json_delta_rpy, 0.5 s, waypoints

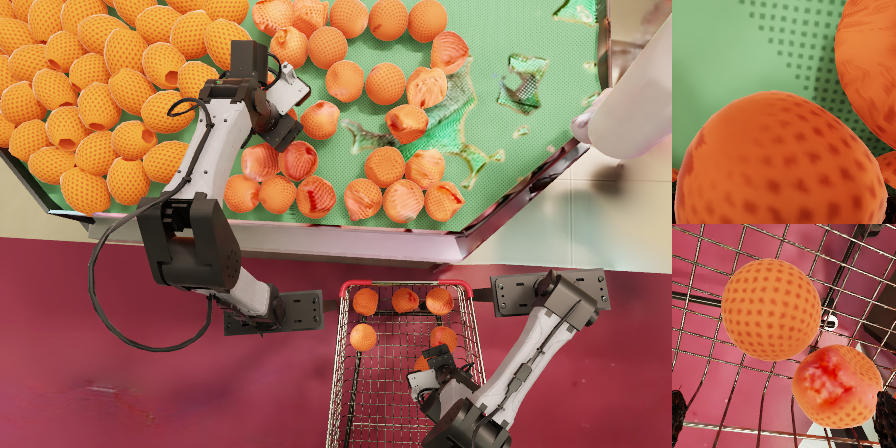R -190 -83 -370, 2 9 -100, 96 26 4, 94. L 375 224 78, 23 -4 -97, -71 -69 -14, 75. Camera 15 30 896, 17 11 -98, -7 -99 -12

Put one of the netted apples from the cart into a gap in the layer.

{"right": {"position": {"x": -1.8, "y": 0.6, "z": -5.2}, "rotation": {"roll": 0.3, "pitch": 0.9, "yaw": -0.9}}, "left": {"position": {"x": 12.1, "y": -4.5, "z": 8.1}, "rotation": {"roll": -1.4, "pitch": -3.0, "yaw": 0.0}, "grip": 0.72}}
